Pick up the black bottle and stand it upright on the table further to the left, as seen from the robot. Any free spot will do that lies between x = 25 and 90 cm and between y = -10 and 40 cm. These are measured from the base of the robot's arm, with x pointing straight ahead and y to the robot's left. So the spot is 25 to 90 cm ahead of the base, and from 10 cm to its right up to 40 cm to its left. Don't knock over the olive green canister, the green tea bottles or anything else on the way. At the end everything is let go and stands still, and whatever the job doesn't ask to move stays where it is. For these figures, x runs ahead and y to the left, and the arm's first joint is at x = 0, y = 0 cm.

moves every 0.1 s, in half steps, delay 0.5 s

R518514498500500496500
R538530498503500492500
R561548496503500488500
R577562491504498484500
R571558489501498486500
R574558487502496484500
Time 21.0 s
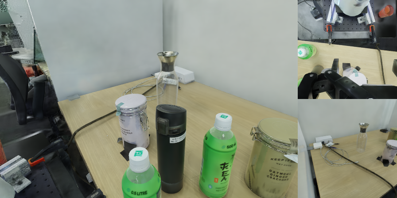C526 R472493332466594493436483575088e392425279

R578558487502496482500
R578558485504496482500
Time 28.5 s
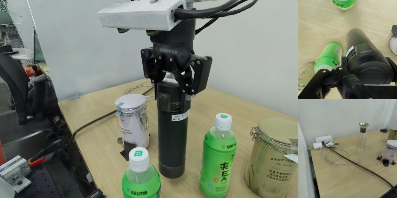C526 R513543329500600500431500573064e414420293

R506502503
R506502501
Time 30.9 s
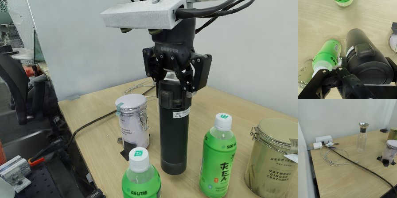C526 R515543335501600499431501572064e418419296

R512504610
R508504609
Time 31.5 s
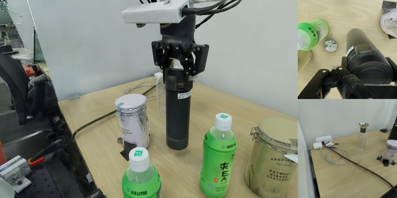C526 R519544356502600499430502572064e426420307

R481534575501502506490
R485542557499504506490
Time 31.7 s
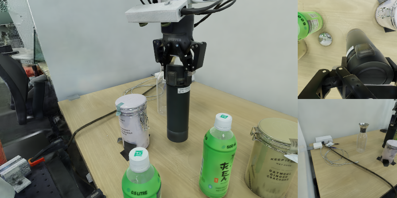C526 R520544364502600499430502572064e428421310

R490536539
R494534525
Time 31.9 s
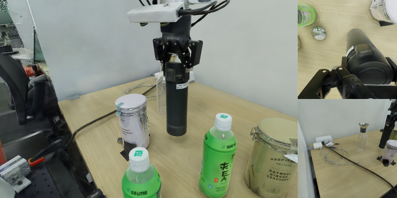C526 R519545373502600500430502572064e431422315

R494530518
R493528513
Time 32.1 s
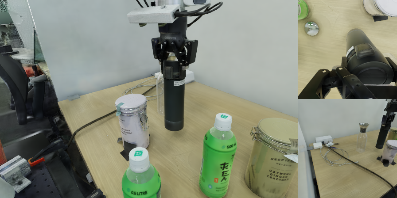C526 R518546378501600500430501571064e432423317

R493524513
R491522513
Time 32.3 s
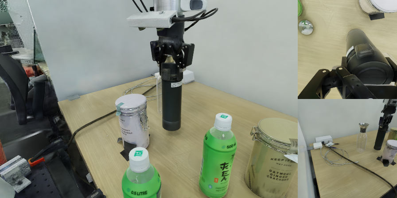C526 R517550381501600498430502572064e434424320

R491520513
R489520511
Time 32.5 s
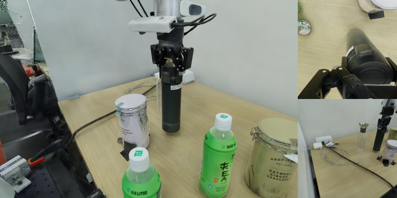C526 R518552381501600498431502572064e435425322

R489520511
R489516509
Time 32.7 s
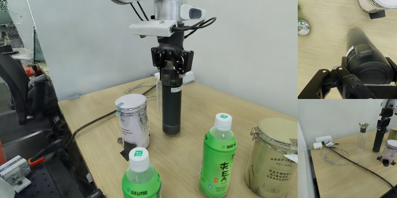C526 R518554381501600498431502572064e436425323

R489512509
R487512507
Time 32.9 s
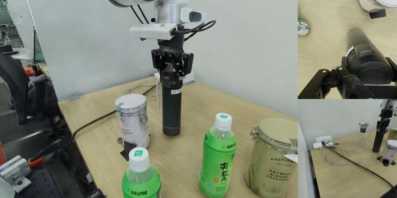C526 R518555381501600498431502572064e437425323

R487512507
R487512507
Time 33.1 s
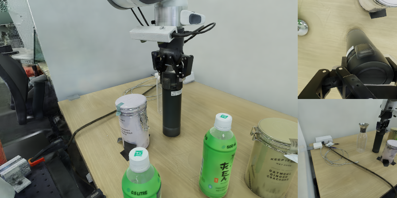C526 R518556382501600498431502572064e437426324

R487512507
R487512507
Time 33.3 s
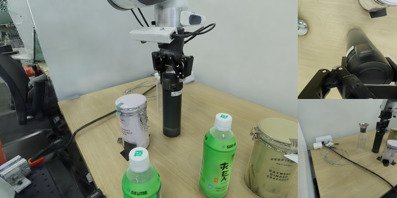C526 R518556382501600498431502572064e437426324

R488510503
R490510501
R490510499
R492510497
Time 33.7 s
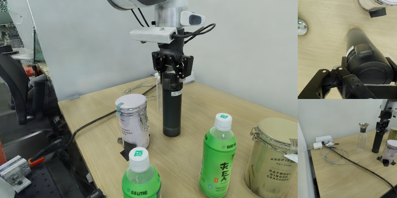C526 R518556382501600499432501573064e437426324

R492510497
R492510497500498502524
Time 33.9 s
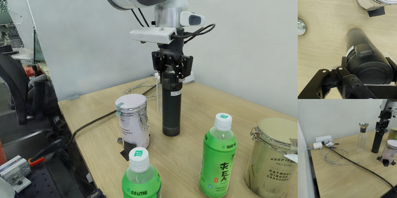C526 R518557383500600500432500573064e437426324

R492510497500498502524
R492510497500498502524
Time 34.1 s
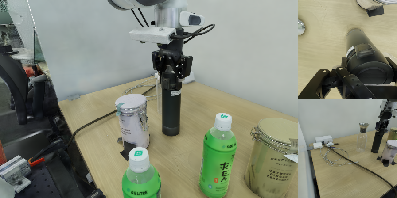C526 R518557383500600500432500573064e437426324

R496504498500498500517
R504494496500498498508
R506486497
